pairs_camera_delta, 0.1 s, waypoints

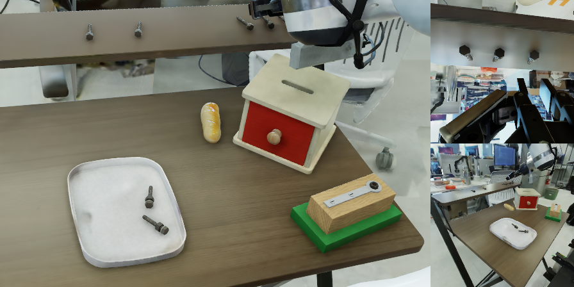R 80 -240 1124, -49 -10 86, -86 23 -46, 24. Camera 690, 15 -76 -63

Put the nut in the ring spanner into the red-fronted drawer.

position x=+23 y=+16 z=-42 rotation rx=-5.5 ry=+2.7 rz=-1.2 grip=-1
